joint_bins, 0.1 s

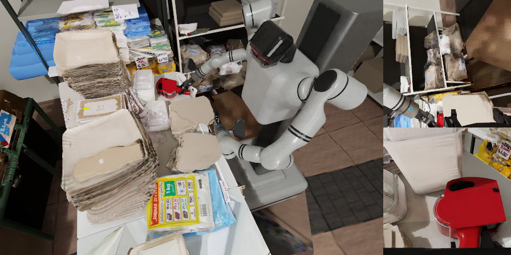R joints -28 117 -82 -86 -152 -30 173, 254 -479 28, 58 -29 -76, -45 -89 -1, 65. L joints -37 -113 150 58 50 41 17, 162 -132 101, -21 -86 -46, 11 45 -89, 65. Camera 503 510 957, -19 -57 -80, -95 31 0

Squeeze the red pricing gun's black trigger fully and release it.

128 128 128 128 128 128 128 255 129 129 128 129 128 129 129 255
